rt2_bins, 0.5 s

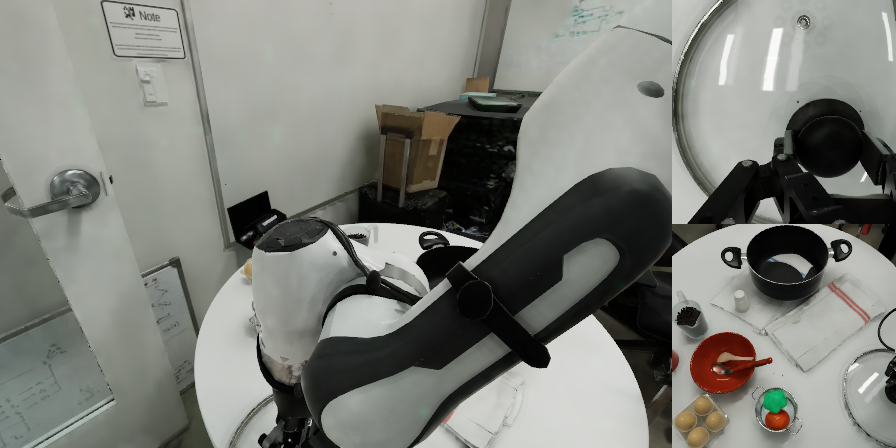R 640 314 48, -2 -1 -100, 3 100 -1, 47. Camera 454 509 533, 51 -73 -46, -81 -58 1

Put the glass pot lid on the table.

0 128 129 124 128 128 128 233
